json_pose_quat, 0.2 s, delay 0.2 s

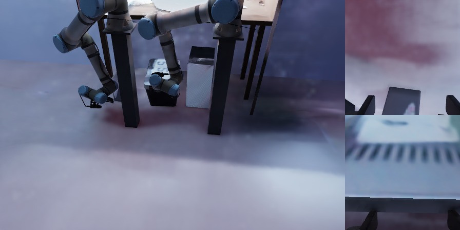R 151 109 222, 73 1 -69, 9 -99 8, 87. L 148 537 74, 61 -23 -76, 15 97 -18, 88. Camera -1375 -175 1230, 77 10 -63, 13 -99 0
{"right": {"position": [0.151, 0.109, 0.222], "rotation": [0.017, 0.917, 0.055, 0.395], "gripper": 0.087}, "left": {"position": [0.148, 0.537, 0.074], "rotation": [0.332, 0.040, 0.936, -0.109], "gripper": 0.088}}

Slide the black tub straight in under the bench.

{"right": {"position": [0.230, 0.124, 0.221], "rotation": [0.053, 0.878, 0.058, 0.473], "gripper": 0.088}, "left": {"position": [0.147, 0.536, 0.074]}}
